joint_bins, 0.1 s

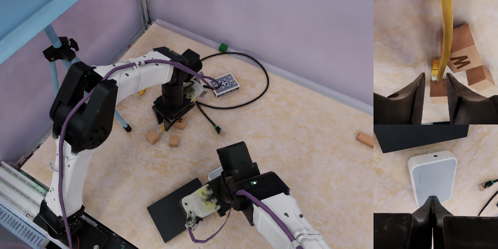R joints 49 107 77 -40 -6 -100, 296 9 70, 12 33 -94, 47 81 35, 0. L joints -8 126 98 -63 0 10, 382 260 27, -1 0 -100, -32 -95 0, 28. Camera 65 -2 762, 41 24 -88, 50 -86 0

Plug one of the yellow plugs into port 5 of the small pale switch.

128 128 128 128 128 128 0 128 129 127 130 128 128 80
